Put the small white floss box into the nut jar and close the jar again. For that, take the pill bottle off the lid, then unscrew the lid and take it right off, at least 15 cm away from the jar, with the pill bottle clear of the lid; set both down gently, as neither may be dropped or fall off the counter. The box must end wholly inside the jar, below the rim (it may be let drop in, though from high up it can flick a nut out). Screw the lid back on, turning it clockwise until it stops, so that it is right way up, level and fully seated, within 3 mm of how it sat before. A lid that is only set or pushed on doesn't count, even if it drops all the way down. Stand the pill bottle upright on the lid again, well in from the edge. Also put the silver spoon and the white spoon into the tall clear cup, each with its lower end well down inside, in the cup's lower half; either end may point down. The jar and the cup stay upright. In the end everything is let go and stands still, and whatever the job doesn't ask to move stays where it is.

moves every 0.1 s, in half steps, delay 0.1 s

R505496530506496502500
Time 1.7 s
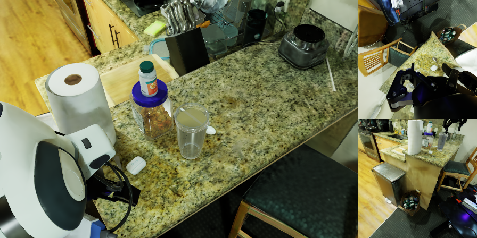C550 R471649316528594519406523524088e501585194

R510494560511492505500
R516490587516488504500
R522492578512488503500
R524490583513486501500
R522486589514484502500
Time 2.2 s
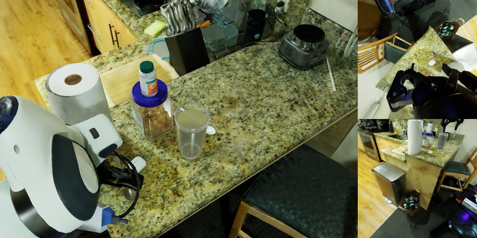C550 R472648326523593527404518522088e501584197

R521482600518484503500
R519484584514486502500
R520484586513486501500
R521484591514484502500
R521480602517484501500
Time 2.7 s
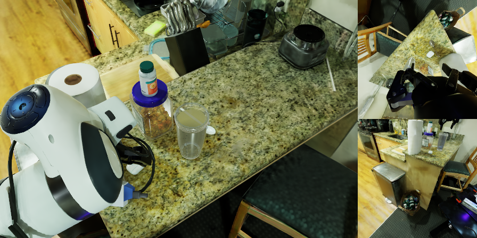C550 R474647340517591538402512516088e502584202

R520484586513486499500
R522486589513486499500
R520484593514484502500
R522482604516484502500
R520484586514486502500
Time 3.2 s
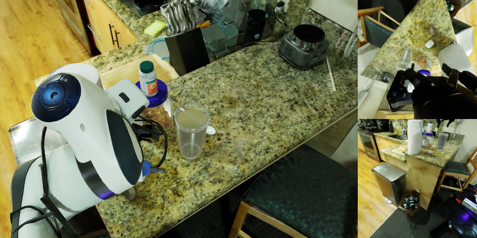C550 R476645357510586549401507508088e502583211

R520486588514486502500
R517484594515486500500
R519482601517484501500
R517486585513486501500
R519488590514486502500
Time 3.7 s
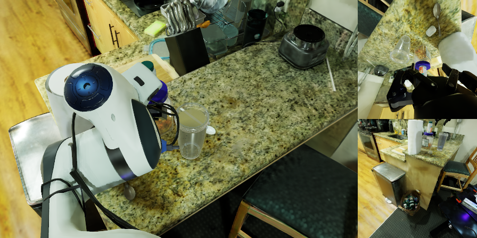C550 R479643370505582557400504502088e503584218

R517486596516486502500
R517484600516484504500
R514488586514486504500
R512488581511486505500
R510488571509488504500
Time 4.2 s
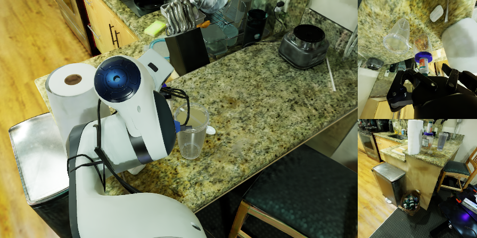C550 R481641385499576565400503495088e505585228

R508488564509490504500
R509488558508490501500
R508490549508492501500
R507490542506492502500
R507492535506494502500
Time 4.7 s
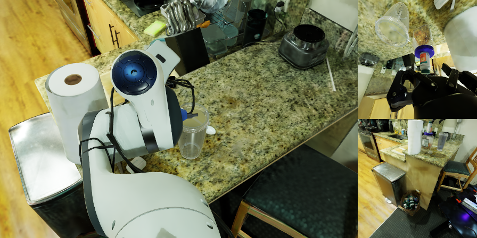C550 R482640394494572569400501491088e506587235

R508492534506494502500
R509492532504494500500
R507492531504494500500
R506492526504494502500
R504494521
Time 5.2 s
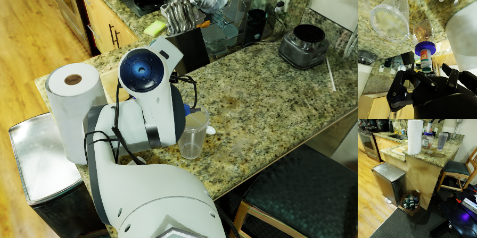C550 R483640398492570571401501489088e506588238

R505494515
R504496512
R502494510
R502496510
R503496508
